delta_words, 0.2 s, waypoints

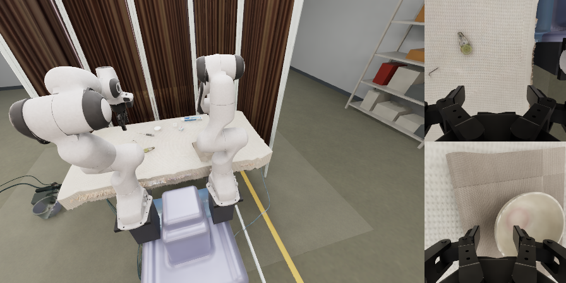R 16 795 1088, 6 98 -21, 25 -22 -94, 45. L -522 566 874, 0 100 -1, 25 -1 -97, 85. Camera 874, -1 62 78, 100 1 0

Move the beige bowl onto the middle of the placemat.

R down 16 near 4 tipaway 1 tipleft 1
